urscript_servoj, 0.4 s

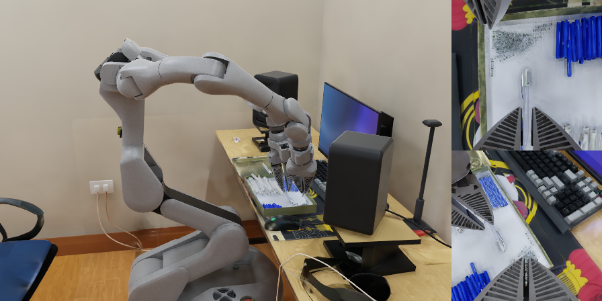R joints 32 -46 -149 -82 78 -15 37, 607 -225 86, 22 42 -88, 89 -46 0, 4. L joints 0 -9 101 -53 -28 61 -52, 572 -102 38, 16 -4 -99, -99 -4 -16, 14. Camera 108 -1759 819, 13 93 -34, 99 -13 0
servoj([0.5577, -0.8061, -2.5950, -1.4311, 1.3550, -0.2676, 0.6466]) # right
rq_move(247) # right
servoj([0.0044, -0.1568, 1.7548, -0.9265, -0.4901, 1.0607, -0.9035]) # left
rq_move(226) # left

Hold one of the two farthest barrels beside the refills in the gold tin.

rq_move(253) # right
servoj([0.0076, -0.1561, 1.7518, -0.9269, -0.4833, 1.0638, -0.9074]) # left
rq_move(223) # left
